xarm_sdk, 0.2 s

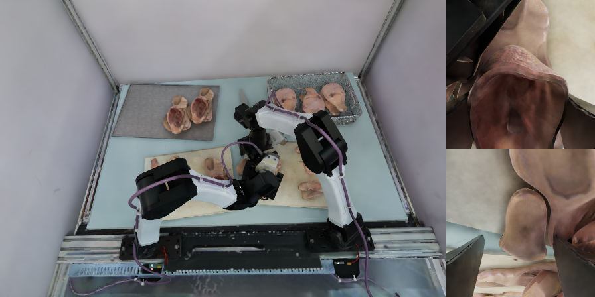R 304 -38 27, -7 -3 -100, -92 -38 8, 76. L 221 -83 28, 73 -38 -56, -48 -88 -3, 76. Camera -200 16 931, 53 4 -85, -2 -100 -6
right.set_servo_cartesian([304.0, -38.3, 26.7, 175.6, 0.1, -67.6])
right.set_gripper_position(774)
left.set_servo_cartesian([220.8, -83.4, 28.0, -177.4, -55.7, -30.8])
left.set_gripper_position(772)

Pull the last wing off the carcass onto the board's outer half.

right.set_servo_cartesian([304.1, -38.4, 26.7, 175.7, 0.1, -67.7])
right.set_gripper_position(729)
left.set_servo_cartesian([210.2, -84.4, 19.7, -177.9, -53.5, -32.0])
left.set_gripper_position(551)
